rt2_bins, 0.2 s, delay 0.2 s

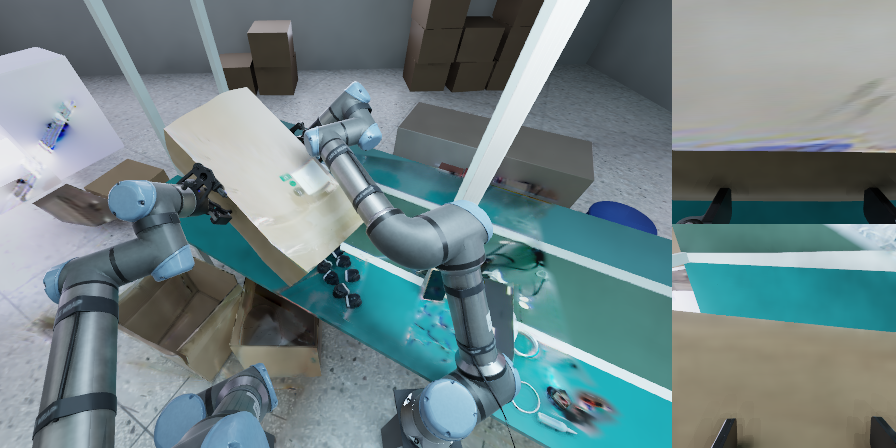R 741 64 409, 0 71 -71, -52 -60 -60, 88. L 506 268 428, 70 -13 -70, -58 -67 -45, 88. Camera -92 -45 989, 66 -3 -75, -5 -100 -1

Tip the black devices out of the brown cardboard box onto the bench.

0 129 131 123 125 130 123 0 133 135 124 125 132 123 0
